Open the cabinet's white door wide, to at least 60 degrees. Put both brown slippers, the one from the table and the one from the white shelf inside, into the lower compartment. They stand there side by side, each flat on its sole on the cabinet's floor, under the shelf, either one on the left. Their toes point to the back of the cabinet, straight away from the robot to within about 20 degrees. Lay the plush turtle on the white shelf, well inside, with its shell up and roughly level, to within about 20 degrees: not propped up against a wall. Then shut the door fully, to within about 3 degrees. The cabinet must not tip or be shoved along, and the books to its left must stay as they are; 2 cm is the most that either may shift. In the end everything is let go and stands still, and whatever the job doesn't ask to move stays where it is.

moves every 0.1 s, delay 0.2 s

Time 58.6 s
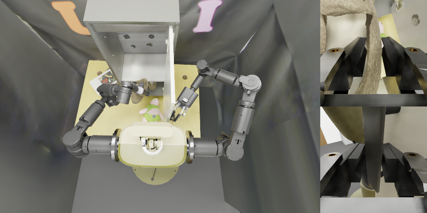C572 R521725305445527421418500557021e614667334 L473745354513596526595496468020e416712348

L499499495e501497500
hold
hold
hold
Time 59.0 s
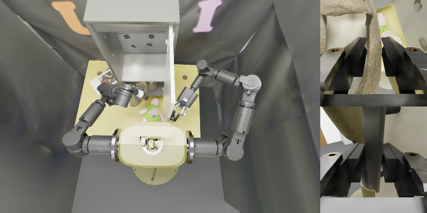C572 R521725305445527421418500557021e614667334 L472745349509597524594500465020e418709347

hold
L498508503499499500490e498508500
L493527508495497500490e491530498
L486550511492495500490e485552494
L480563509491494500490e481562488
L478562504491494501490e481558484
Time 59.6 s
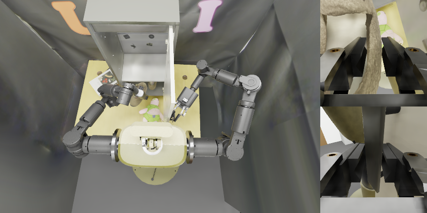C572 R521725305445527421418500557021e614667334 L470752352509598520595498468020e416716347

L484543500493496502490e488538487
L493517499497498501490e496515494
L499503500
hold
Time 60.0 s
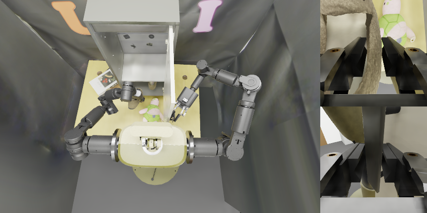C572 R521725305445527421418500557021e614667334 L463773353505599510597497475020e409736342

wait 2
L501502502e500502499
L505508507502498498490e498507497
L508515514503496496490e495514494
L509521521504495495490e493519491
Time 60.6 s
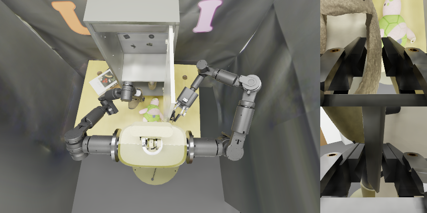C572 R521725305445527421418500557021e614667334 L463774354506599511597497476020e409737341

L509525527507495495490e492523488
L507529532509495496490e491526485
L503531535510495496490e490528482
L499531538512496497490e489529480
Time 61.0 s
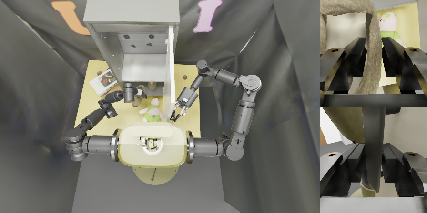C572 R521725305445527421418500557021e614667334 L468783365513597520598491482020e406745337

L495530536513497500490e490528478
L492526533514498501490e490526478
L491521530514500502490e490524478
L490517525513501503490e491520480
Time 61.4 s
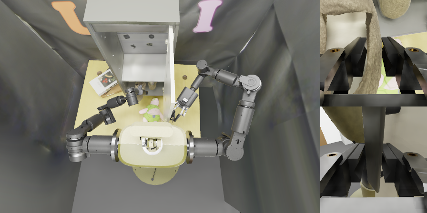C572 R521725305445527421418500557021e614667334 L467795381514591539598491485020e402757329

L491513519511501503490e493516483
L493509512508501503490e495512487
L496505506504501502490e497506492
L499502502e499502497
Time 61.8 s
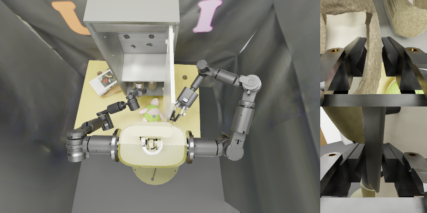C572 R521725305445527421418500557021e614667334 L463802390511583554598498483020e398765321

hold
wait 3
L500505504501500500490
L500510507502500500490
L499509506e508512484
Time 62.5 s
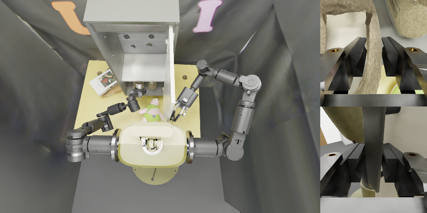C572 R521725305445527421418500557021e614667334 L463803392511582556598500482020e398767319

L499509506502500500490e511514480
L501511507
L500509506
L500503502501500499516e505505491
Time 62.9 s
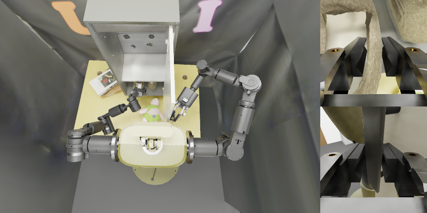C572 R521725305445527421418500557021e614667334 L463807395511580558598500482020e399770314

L500500501501500499516e505505492
L500501500500500500515
L501500500500500500506
hold
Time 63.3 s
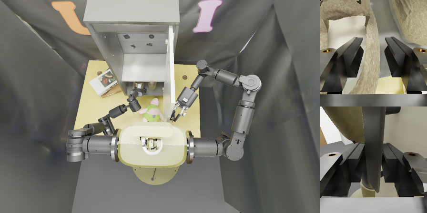C572 R521725305445527421418500557021e614667334 L462809396511580559598500482032e400772312

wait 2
L500495497
L500489494
L500488494
L500489495e512503494
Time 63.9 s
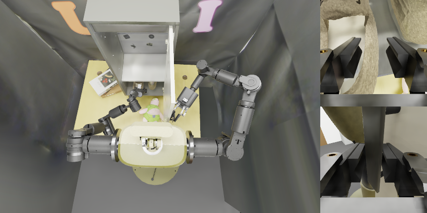C572 R521725305445527421418500557021e614667334 L463807395511580559598500482034e401772311

L500489494e515503493
L501488493
L500488493
L500489494
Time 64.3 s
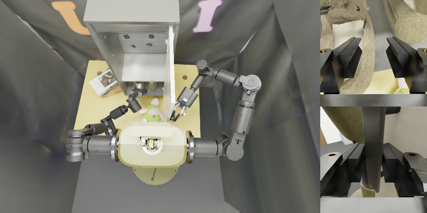C572 R521725305445527421418500557021e614667334 L463802393512580560598500481034e404772310

L498493492499498500500
L496495489499497500500e509503492
L495495488500497500500e509505490
L495497489
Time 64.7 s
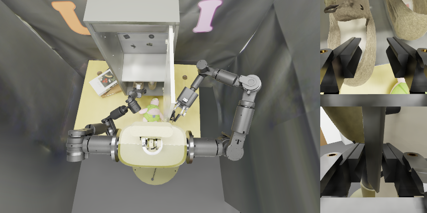C572 R521725305445527421418500557021e614667334 L462798390510580559599500483034e406772310

L495499489500497500507
L494499488500496500507
L494499488499496500505
L494499489499497500500
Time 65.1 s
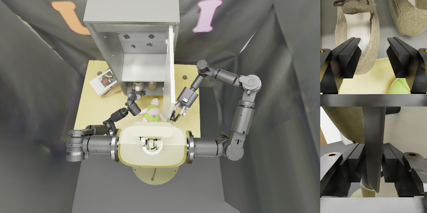C572 R521725305445527421418500557021e614667334 L459797385508580560599500488037e408774306

L494499488500497500505
L494500488500496500505e509505487
L494500488499496500500e511505486
L495500488499497500500
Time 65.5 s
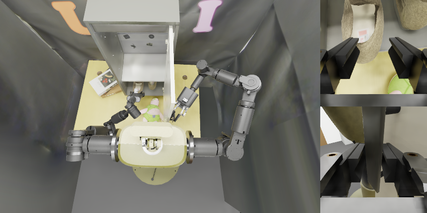C572 R521725305445527421418500557021e614667334 L457796380505580560600499493041e409775304

L495503489500497500500
L495507489501497500500
L495509490501497500500
L496507492e504506483
